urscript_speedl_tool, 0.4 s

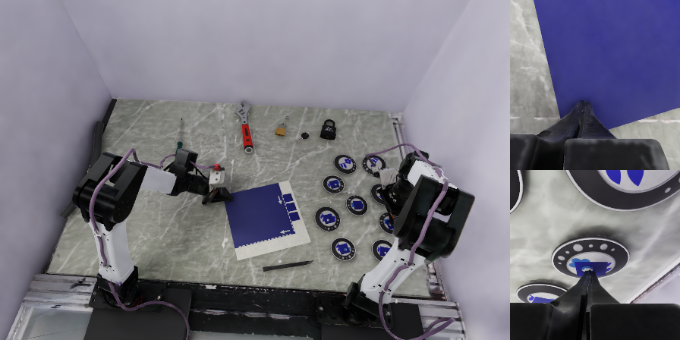R 434 892 376, 2 100 1, 96 -2 27, 0. L -74 900 458, 92 40 -4, -4 0 -100, 0. Camera 920, 1 85 53, 100 -1 0

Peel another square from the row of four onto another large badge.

speedl(in_tool([0.114, -0.097, -0.061, -0.07, 0.21, 0.00]), a=5) # right
rq_move(255) # right
speedl(in_tool([0.000, -0.001, 0.001, -0.01, 0.00, 0.02]), a=5) # left
rq_move(255) # left
